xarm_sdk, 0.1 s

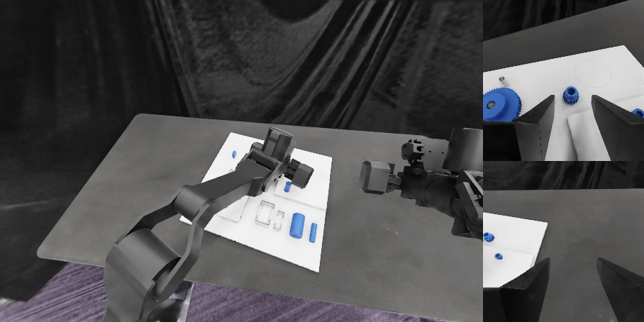R 438 -278 173, 75 -5 -65, -6 -100 0, 46. L 553 -60 59, 71 -39 -59, -49 -87 0, 36. Camera 131 31 555, 63 7 -77, 10 -99 -1
right.set_servo_cartesian([438.2, -277.5, 172.7, 179.7, -49.1, -3.2])
right.set_gripper_position(453)
left.set_servo_cartesian([552.8, -60.4, 59.1, -179.8, -54.2, -29.4])
left.set_gripper_position(357)

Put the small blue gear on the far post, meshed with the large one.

right.set_servo_cartesian([438.3, -278.3, 172.5, 179.6, -49.0, -2.8])
right.set_gripper_position(462)
left.set_servo_cartesian([552.9, -60.3, 58.7, -179.9, -54.2, -29.2])
left.set_gripper_position(350)
